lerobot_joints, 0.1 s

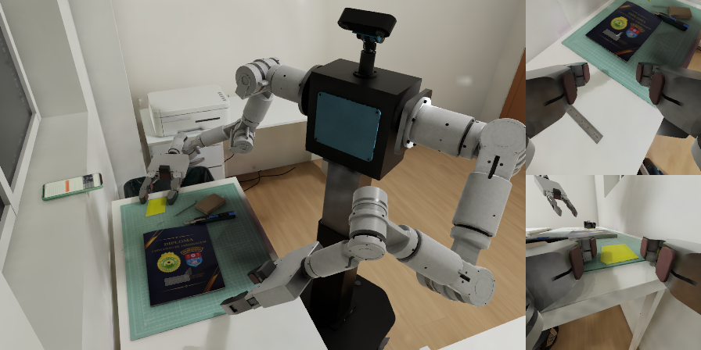R joints 93 -64 136 44 -79 93 -115, 431 -580 23, 78 63 -7, 63 -78 -3, 97. L joints -137 -83 128 -94 -61 88 27, 582 28 118, 9 -67 -74, -99 -11 -2, 102. Torso joints 270. Base. Head 0 46. Camera 1052 521 957, -62 -55 -56, -66 75 0
{"right_j1.pos": 92.8, "right_j2.pos": -64.3, "right_j3.pos": 135.7, "right_j4.pos": 43.7, "right_j5.pos": -78.9, "right_j6.pos": 93.4, "right_j7.pos": -115.3, "right_grip.pos": 96, "left_j1.pos": -137.1, "left_j2.pos": -83.2, "left_j3.pos": 128.0, "left_j4.pos": -93.7, "left_j5.pos": -61.1, "left_j6.pos": 88.1, "left_j7.pos": 26.9, "left_grip.pos": 100, "t1.pos": 270.0, "forward.pos": 0.0, "left.pos": 0.0, "turn_left.pos": 0.0, "pan.pos": 0.0, "tilt.pos": 45.6}

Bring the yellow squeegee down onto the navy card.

{"right_j1.pos": 93.1, "right_j2.pos": -64.3, "right_j3.pos": 135.7, "right_j4.pos": 42.9, "right_j5.pos": -78.9, "right_j6.pos": 93.6, "right_j7.pos": -115.6, "right_grip.pos": 95, "left_j1.pos": -137.1, "left_j2.pos": -83.2, "left_j3.pos": 128.0, "left_j4.pos": -93.7, "left_j5.pos": -61.1, "left_j6.pos": 88.1, "left_j7.pos": 26.9, "left_grip.pos": 100, "t1.pos": 270.0, "forward.pos": 0.0, "left.pos": 0.0, "turn_left.pos": 0.0, "pan.pos": 0.0, "tilt.pos": 45.4}
